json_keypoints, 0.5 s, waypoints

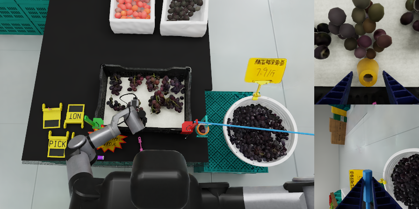R 258 -790 342, 76 -42 -49, -54 1 -84, 17. L 395 95 53, 27 0 -96, 0 -100 0, 59. Camera 79 -8 1394, 29 -1 -96, 1 -100 2
{"right": {"points": [166.9, -739.7, 401.6, 268.1, -790.6, 357.9, 248.2, -790.1, 326.9]}, "left": {"points": [362.8, 94.5, 168.4, 395.3, 55.1, 52.8, 395.1, 134.5, 53.0]}}

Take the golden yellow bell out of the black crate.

{"right": {"points": [166.9, -739.7, 401.7, 263.5, -790.5, 350.8, 252.7, -790.2, 334.0]}, "left": {"points": [362.8, 93.7, 163.8, 394.0, 72.0, 47.8, 393.9, 116.3, 48.0]}}
